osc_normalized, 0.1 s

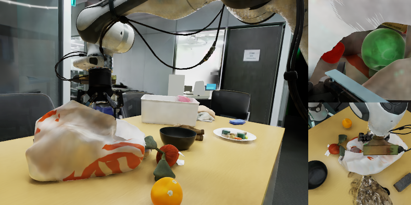R 625 95 153, -25 13 -96, -59 -81 5, 88. Camera 95 475 317, 62 -77 -14, -77 -64 7

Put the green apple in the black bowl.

[-0.059, 0.002, -0.095, 0.027, 0.026, 0.043, -1.00]
